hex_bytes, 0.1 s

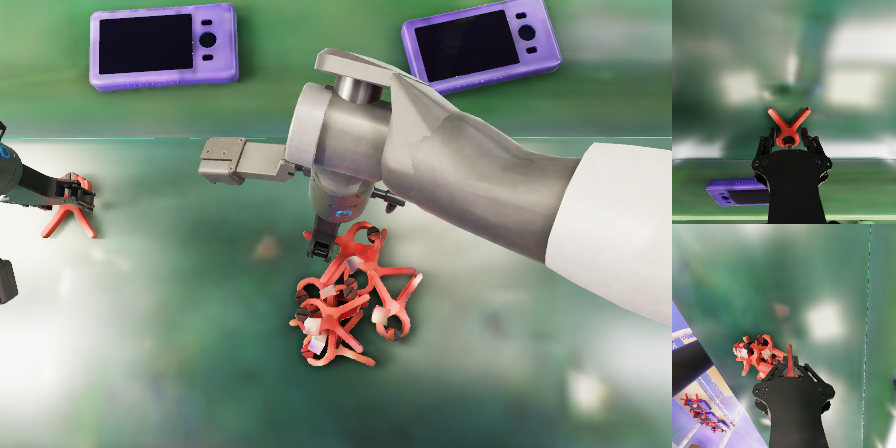R -18 631 90, -9 98 -15, 25 17 95, 9. L -358 675 141, 1 100 -3, -100 1 1, 47. Camera 696, -1 99 16, 100 1 0

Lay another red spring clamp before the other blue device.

78D8147877FF7EF737FFF800800800800800800564
